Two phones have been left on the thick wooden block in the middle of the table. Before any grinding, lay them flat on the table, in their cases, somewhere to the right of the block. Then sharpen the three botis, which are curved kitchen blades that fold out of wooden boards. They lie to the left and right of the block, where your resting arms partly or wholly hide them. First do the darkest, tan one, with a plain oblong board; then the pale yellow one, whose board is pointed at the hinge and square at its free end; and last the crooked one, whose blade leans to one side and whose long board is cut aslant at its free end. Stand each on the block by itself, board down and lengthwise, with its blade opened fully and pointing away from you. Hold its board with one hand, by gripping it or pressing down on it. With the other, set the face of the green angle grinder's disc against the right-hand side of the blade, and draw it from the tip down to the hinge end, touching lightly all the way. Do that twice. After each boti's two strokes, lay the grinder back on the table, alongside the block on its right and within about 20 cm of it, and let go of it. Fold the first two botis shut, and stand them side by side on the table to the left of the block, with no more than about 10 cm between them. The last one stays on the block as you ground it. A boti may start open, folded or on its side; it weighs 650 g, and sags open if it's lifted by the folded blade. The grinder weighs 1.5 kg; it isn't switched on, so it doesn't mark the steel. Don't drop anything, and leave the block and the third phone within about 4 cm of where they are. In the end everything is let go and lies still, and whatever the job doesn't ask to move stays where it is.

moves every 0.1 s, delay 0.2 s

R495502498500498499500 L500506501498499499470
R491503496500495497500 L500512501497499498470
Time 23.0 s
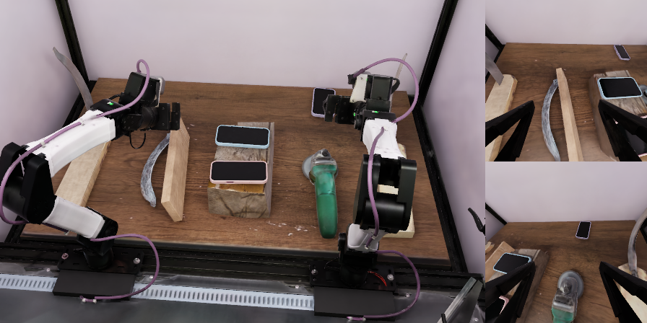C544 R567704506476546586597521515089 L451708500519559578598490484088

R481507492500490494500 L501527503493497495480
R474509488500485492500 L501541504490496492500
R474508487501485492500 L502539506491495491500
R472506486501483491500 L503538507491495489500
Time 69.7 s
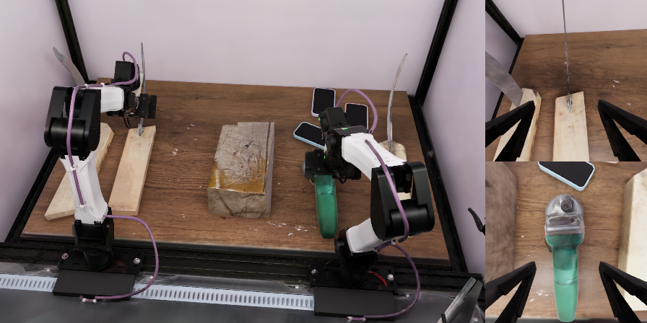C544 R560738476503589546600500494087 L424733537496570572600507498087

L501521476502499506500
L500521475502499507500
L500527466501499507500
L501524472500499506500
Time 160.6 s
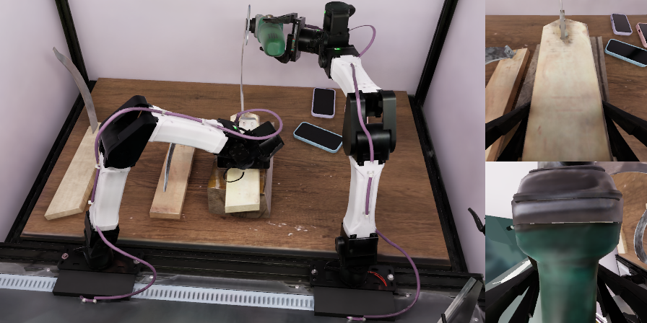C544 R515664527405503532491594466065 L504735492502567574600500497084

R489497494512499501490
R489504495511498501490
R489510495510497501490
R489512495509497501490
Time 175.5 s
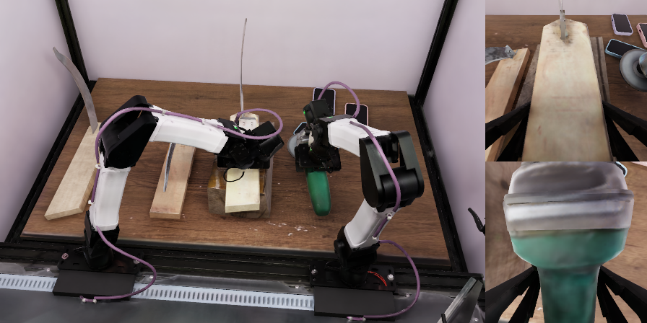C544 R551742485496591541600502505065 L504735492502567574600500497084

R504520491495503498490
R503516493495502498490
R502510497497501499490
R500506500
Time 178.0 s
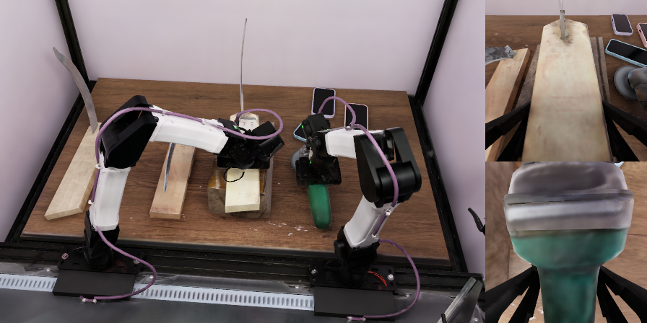C544 R553753481500593536600499501065 L504735492502567575600500497084

R498509507
R498505507
R498505505
R501513490494500499524
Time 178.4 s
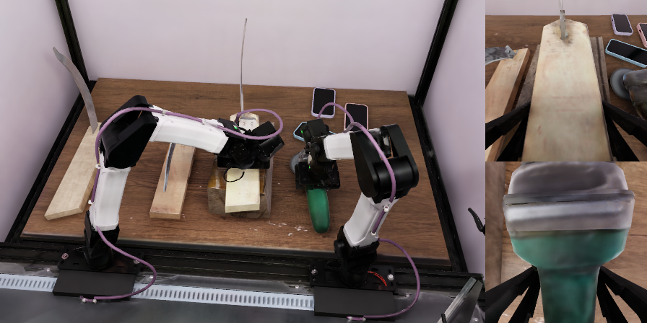C544 R552756482500593537600500502065 L504735492502567575600500497084

R504522477488500498524
R505525472486500497523
R511532447474499495500 L500495500
R515538427464499493500 L500489500
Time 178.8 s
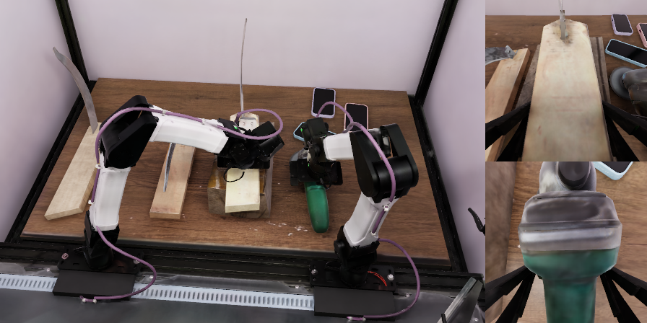C544 R552755486499590544600500501087 L504735492502567575600500497084

R515538426464499493500 L501489500
R514535431466499494500 L501489500
R512531439470499495500 L501489500
R510515446473499496500 L502475500501500497490
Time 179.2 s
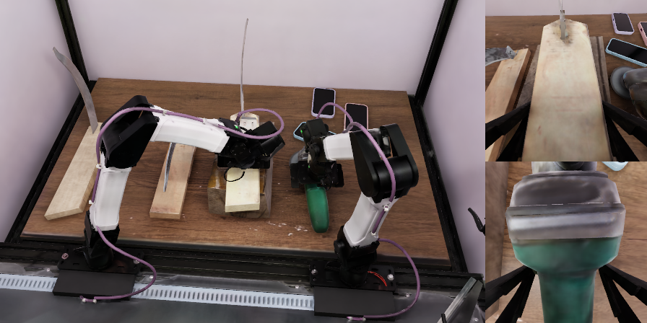C544 R553756482501592539600499501087 L504735492501567574600502497084

R508501450474499496500 L502460500501500497490
R506487459478499497500 L502461500501500497490
R505482467481499498500 L502464501501500495490
R506496462480500497500 L502468503504499493490
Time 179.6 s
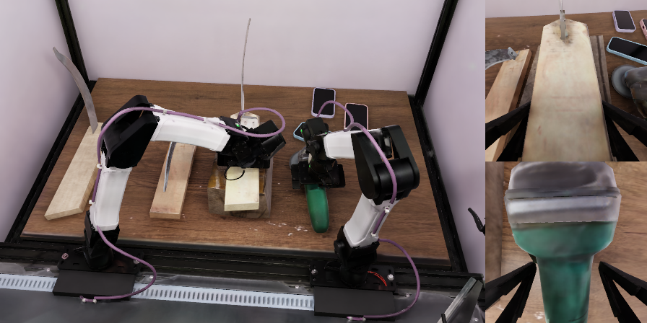C544 R553753481501593537600498502087 L504734491499568573600505496084

R506504464481499497500 L503470503504498492490
R506509467482499497500 L504469504505498491490
R506509471483500498500 L504469504505498491490
R504508476486500498500 L504471504505498491490
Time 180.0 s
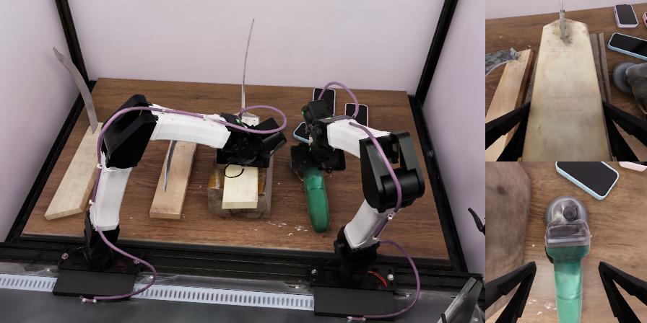C544 R552741485500590544600500501087 L503733491498570572600507495084

R504513475485499498500 L504472504505498491490
R505518473484499498500 L504473505505498491490
R504520474484499498500 L505475506506498492490
R504522474484499498500 L506479508507497492490
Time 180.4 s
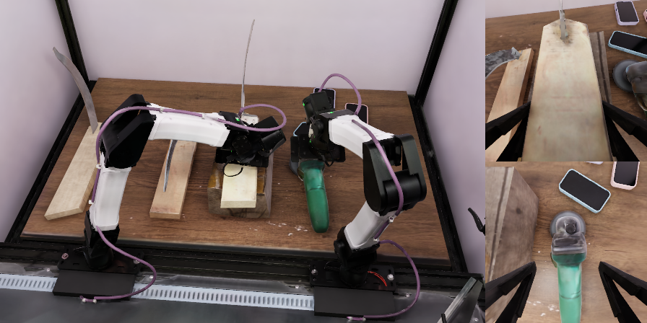C544 R551735489498587550600501501087 L503732490498571570600508494084

R504522475484499498500 L505486508506497494490
R505524474484499498500 L504493507505498496490
R507526471486500497500 L502498506504498498490
R510528468489500497500 L501499505504498500490
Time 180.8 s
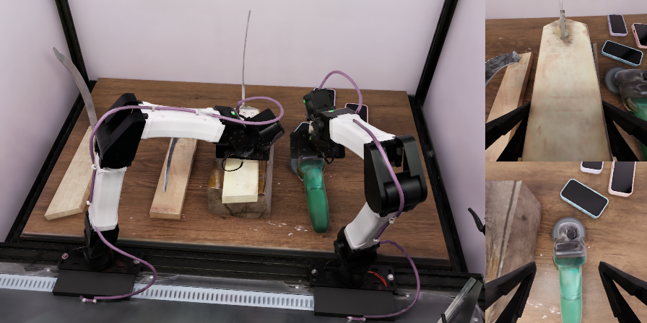C544 R550732490497585553600502501087 L504727490503570572600502495084

R512531465489500497500 L499500505503498501490
R511539463485500496500 L498501504502499501490
R510546464480499496500 L498502502
R508549466477499495500 L499503501
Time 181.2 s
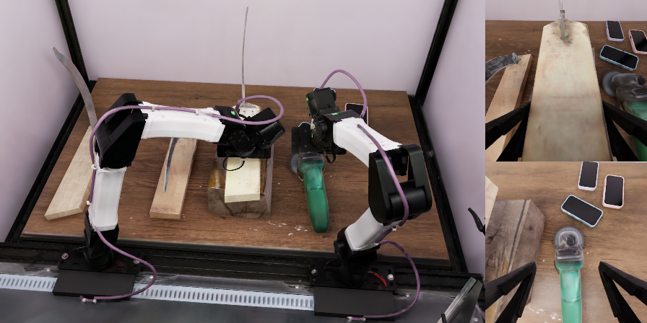C544 R551727491496579562600504501087 L505726491503568573600499496084

R508550465476499495500 L498504500
R508551464476499495500 L498504500
R508551464476499495500 L498504500
R508547465477499496500 L498504499
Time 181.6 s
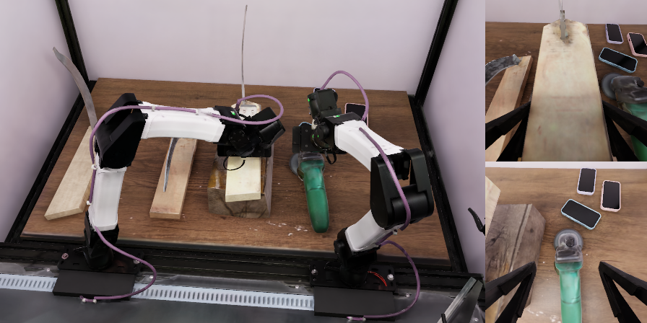C544 R551726491497577563600504501087 L505725491503567574600499497084

R506536469480499497500 L498504499
R505522476485499498500 L499504499
R504512481490499498500 L499504499
R503509485492499499500 L499504499
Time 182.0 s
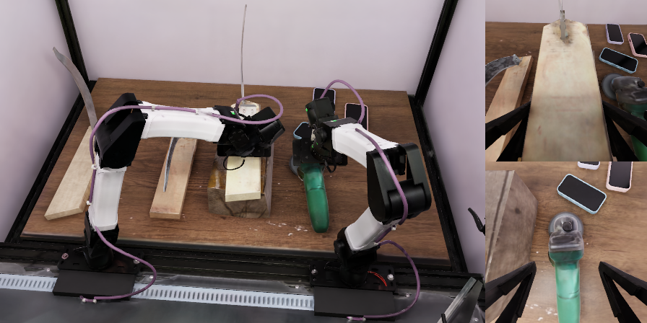C544 R552736487499585553600501501087 L505725492503567574600499497084

R502506489494499499500 L499504499
R502504493496500499500 L499504499
R501501496 L499504499
L499504499
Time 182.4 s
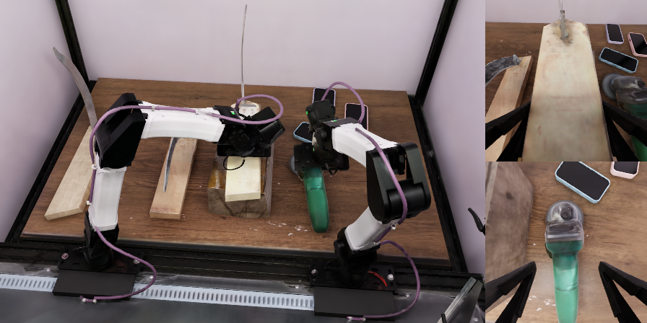C544 R553738483499588547600500501087 L505725492503567574600499497084

L499504499
R499498502 L499504499
R499498503 L499503499
R499498503 L500502499
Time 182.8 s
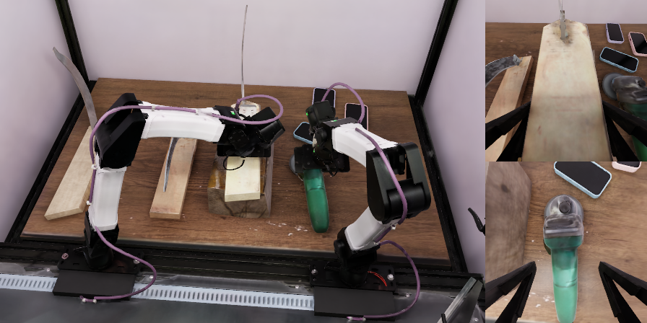C544 R553739482500589545600500501087 L505726492503567574600499497084

R499498503
R499498503
R499498503
R499498502
R499498502 L494501501
R499498503 L488502502499500501490
R499498502 L474500506
R499498502 L464493510500500498490
L468484510501501494490
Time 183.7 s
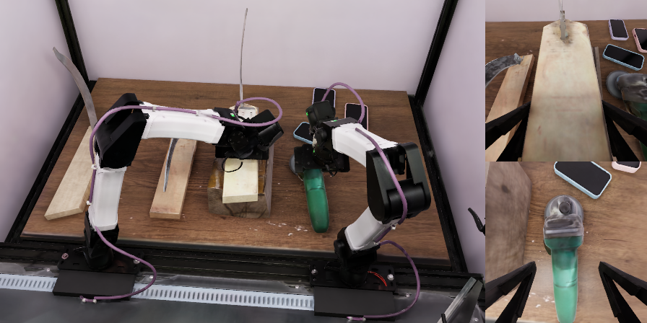C544 R553739482500589545600500501087 L502728492500568573600503497084

L469475511501502490490
L475472512502504488490
L479478510501505489490
L476483510500506490490
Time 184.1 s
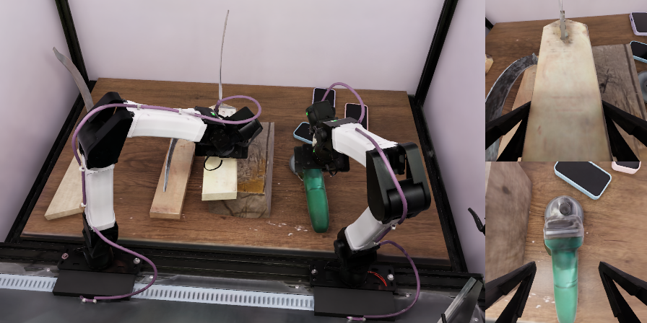C544 R553739482500589546600500501087 L488729495496568573600507500084

L475485511500506490490
L480485510500507490490
L479482511501508489490
L481479514502509488490
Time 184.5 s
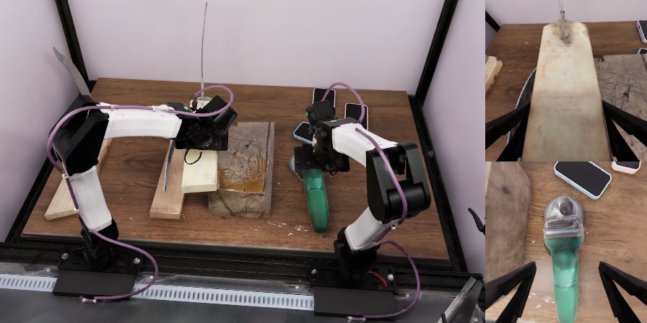C544 R553739482500589546600500501087 L474726499496568573600505501084

L485480513503510487490
L484478515504510488490
L486477516505511488490
L490477517505512487490
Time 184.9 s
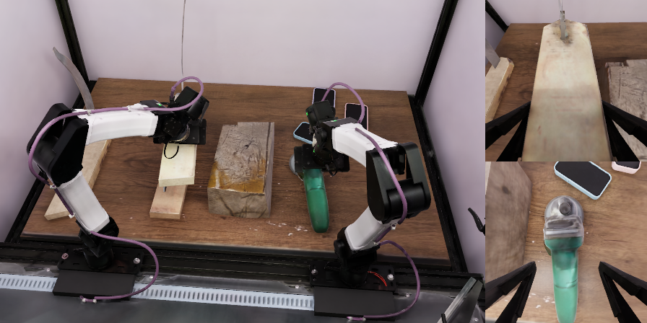C544 R553739482500589546600500501087 L460725502496569572600504501084

L489475518506512487490
L489474520508513487490
L491473520509514487490
L491473521510515487490
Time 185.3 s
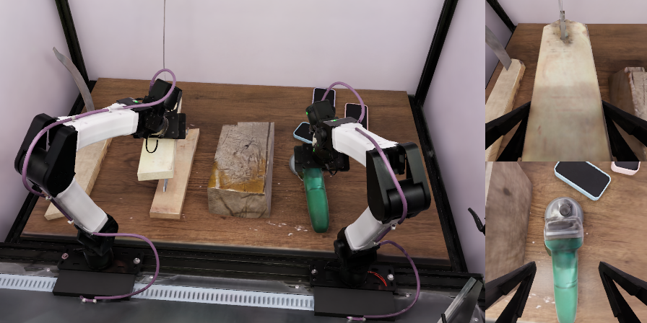C544 R553738482500589546600500501087 L447723506497570571600503502084

L491473523511515487490
L501473522512516487490
L503479523513516487490
L505483523514517488490
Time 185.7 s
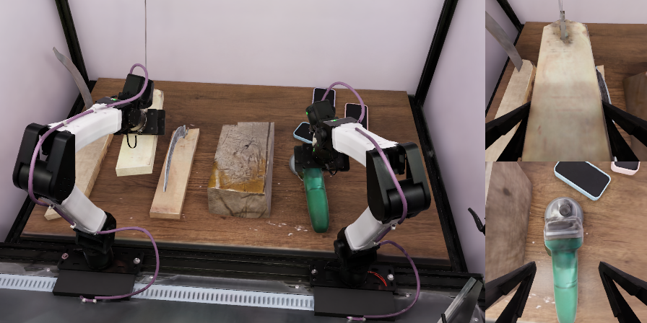C544 R553738482500589546600500501087 L433723508497572570600502502084

L508492523514518488490
L509497524515516488490
L517505524515516488490
L526511525516516488490
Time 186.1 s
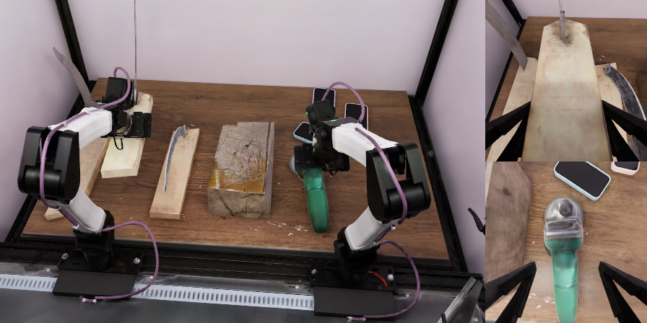C544 R553738482500589546600500501087 L425729509499573568600501501084

L530503525516516488490
L531503525516515488490
L530502526517514488490
L529495529519513488490
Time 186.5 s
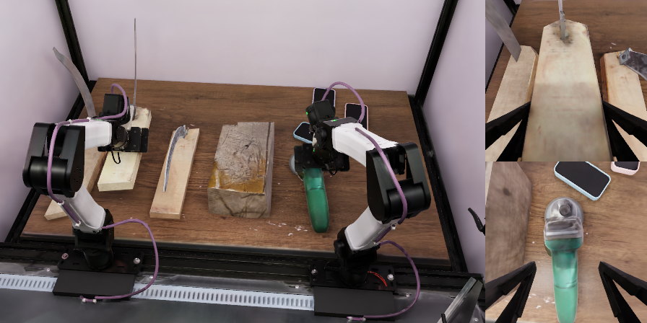C544 R553738482500589546600500501087 L423742508500575566600501498084

L528501527518512488490
L528504526517512488490
L528503526517512487490
L528502526517512487490
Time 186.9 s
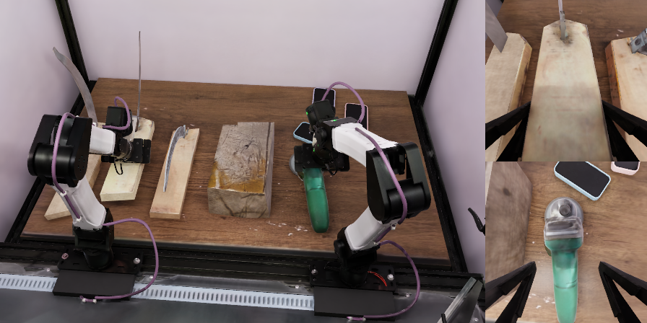C544 R553738482500589546600500501087 L423752508501575566600501497084

L528494526517512487490
L528495522515512488490
L527492517512512488490
L527492514511512489490
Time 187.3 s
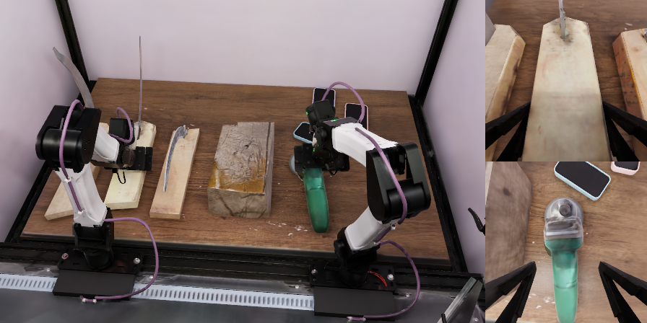C544 R553738482500589546600500501087 L423759511502571570600501497084

L516497506505508493490
L506505499500504498490
L507505499499504498490
L507505499499504498490
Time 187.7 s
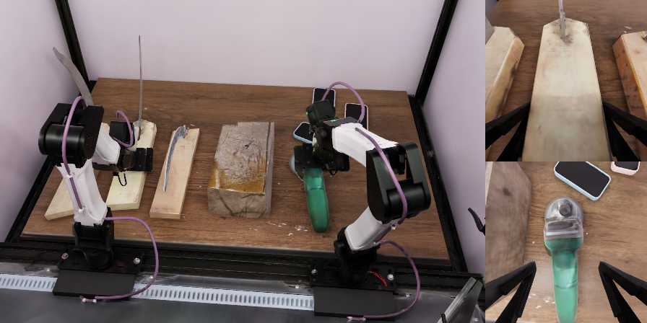C544 R553738482500589546600500501087 L423760512502569572600500497084

L511513492496506496514
L515520486492508494505
L518521479488509493505
L523524471484511490500
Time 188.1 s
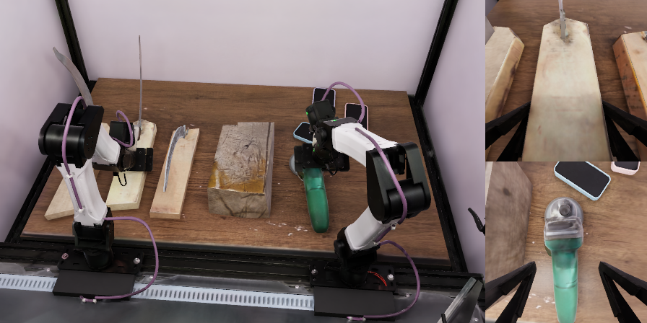C544 R553738482500589546600500501087 L423759512502569573600501497085

L523510472484511490500
L523496474484511490500
L521480482489510491500
L520471490492509492500
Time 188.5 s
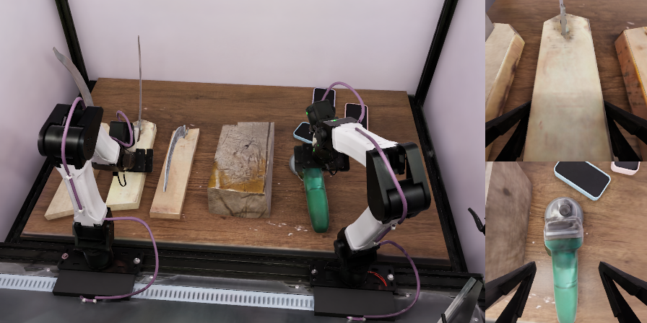C544 R553738482500589546600500501087 L423759510501571570600501497087

L517477492493508493500
L513486492493507495500
L511493493494506496500
L509495496496505496500
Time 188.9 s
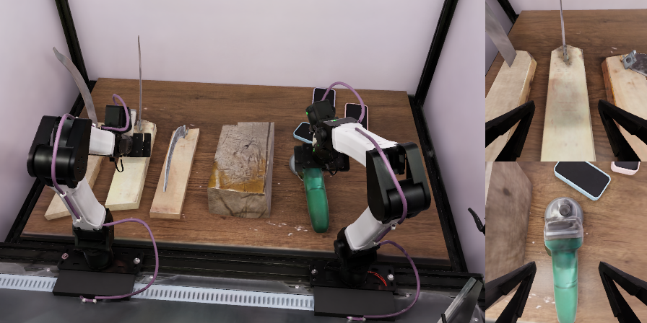C544 R553738482500589546600500501087 L423744513501567574600502497087

L512497502495506495500
L515498507494507494500
L518492523493508494500
L520491536492509495500
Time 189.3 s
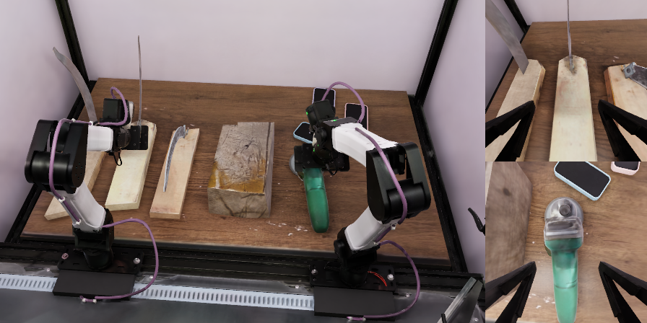C544 R553738482500589546600500501087 L420738515496564577600505501087

L521489547490509495500
L521488550490509495500
L521488550489509495500
L521489549488509495500
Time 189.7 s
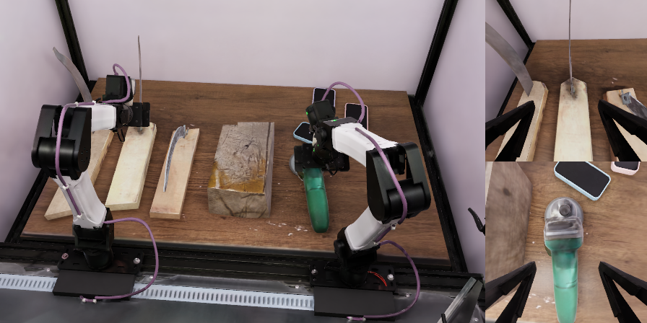C544 R553738482500589546600500501087 L421727530494561579600507503087

L521492548487510496500
L520495548487510496500
L520497547486510496500
L520499547486509496500
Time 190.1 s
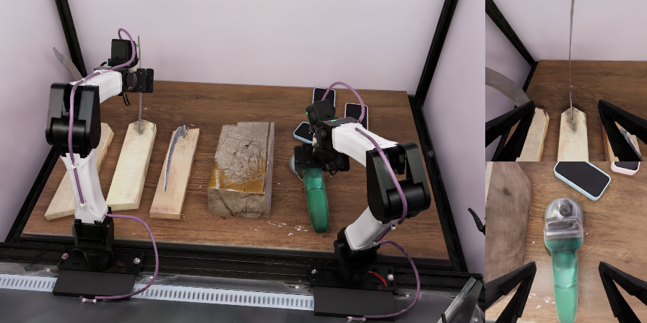C544 R553738482500589546600500501087 L422713551492558581600509504087

L520499547486509496500
L521501547485509496500
L520515526484510495500
L518530505483510495500
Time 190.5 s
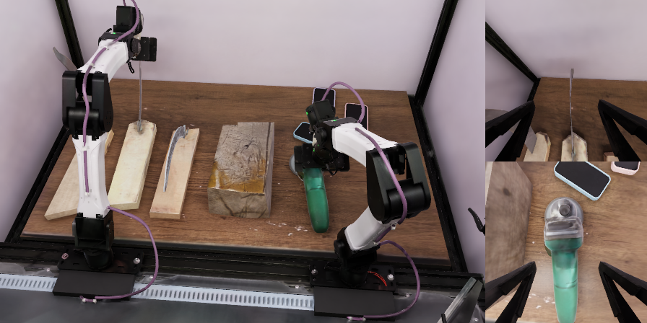C544 R553738482500589546600500501087 L423700572490556582599511505087

L517546485480510494500
L517540486483510494500
L518534490487510493500
L518531492488510493500
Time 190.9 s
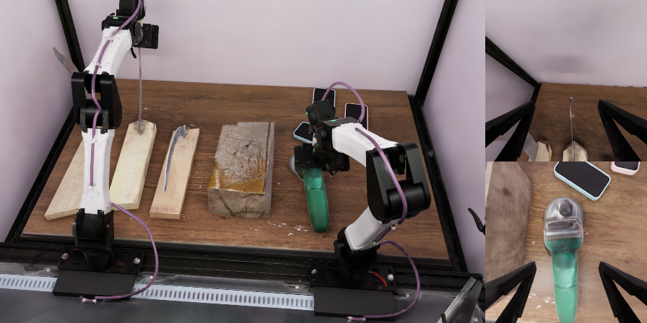C544 R553738482500589546600500501087 L423698578488559580599513505087

L519528494490510493500
L518525496492509493500
L517518498494509493500
L515510499497507494500
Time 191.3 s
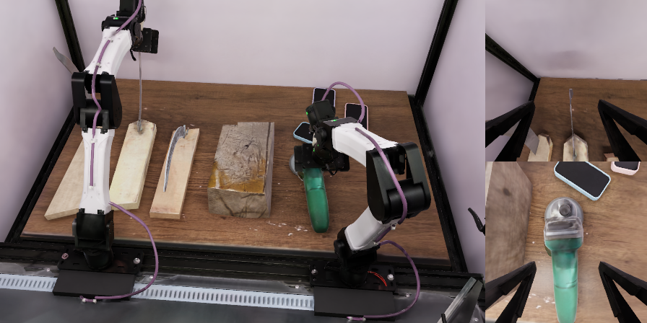C544 R553738482500589546600500501087 L423702576489564576599513503087

L513505500499506495500
L509501500500504496500
L506499501501503497500
L503496501
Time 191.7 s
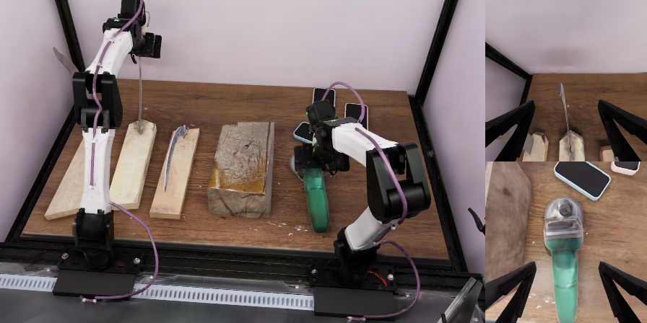C544 R553738482500589546600500501087 L426706576496568573600509498087

L501495502
L500494502
L499491502
L498492502
